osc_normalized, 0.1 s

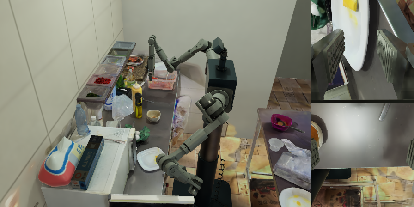R 456 -425 293, 0 -2 -100, -3 -100 2, 81. L 251 325 53, 62 -62 -48, -34 34 -88, 33. Camera 146 1552 1404, 12 -82 -56, -99 -14 0

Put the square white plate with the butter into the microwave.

[0.000, 0.000, 0.000, 0.000, 0.000, 0.000, -1.00, 0.028, -0.022, -0.041, 0.000, 0.000, 0.000, 0.43]
